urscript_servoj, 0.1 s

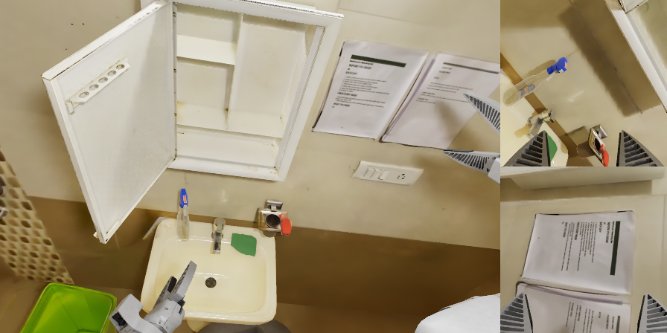R joints -122 -57 126 -164 25 -42 70, 348 -322 832, 94 1 -33, 33 3 94, 119. L joints 128 24 -37 -131 -88 42 -14, 361 247 379, 78 -52 -35, -2 -58 81, 74. Camera -5 332 1257, 58 -32 -75, -31 -94 16
servoj([-2.1367, -1.0028, 2.1922, -2.8679, 0.4438, -0.7335, 1.2136]) # right
rq_move(3) # right
servoj([2.2338, 0.4107, -0.6485, -2.2881, -1.5396, 0.7280, -0.2445]) # left
rq_move(98) # left

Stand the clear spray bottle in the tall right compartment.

servoj([2.1724, 0.3033, -0.5611, -2.3621, -1.3200, 0.7084, -0.2274]) # left
rq_move(95) # left
